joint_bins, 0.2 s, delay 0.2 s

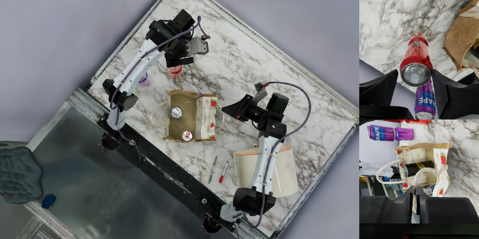R joints 20 116 106 -51 -55 17, 364 -20 209, -3 86 -50, 28 -48 -83, 8. L joints -4 119 134 -92 12 40, 398 265 230, 21 -22 -95, -71 -70 1, 65. Camera 155 47 1204, 6 5 -100, 62 -78 0

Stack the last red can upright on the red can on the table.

128 128 128 128 128 128 0 128 128 128 128 128 128 151
